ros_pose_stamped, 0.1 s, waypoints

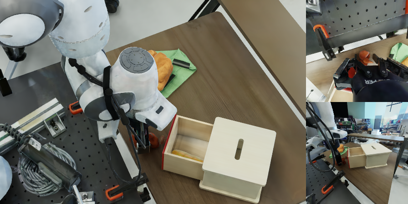R 397 -3 25, 1 1 -100, 21 98 1, 64. Camera 179 -639 1265, 20 50 -85, 93 -36 1
pose: {position: {x: 0.3967, y: -0.0031, z: 0.0255}, orientation: {x: 0.104, y: 0.995, z: 0.003, w: 0.004}}
gripper: {position: 0.0644}

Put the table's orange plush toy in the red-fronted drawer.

pose: {position: {x: 0.3994, y: -0.0033, z: 0.0198}, orientation: {x: 0.108, y: 0.994, z: 0.003, w: 0.003}}
gripper: {position: 0.0096}
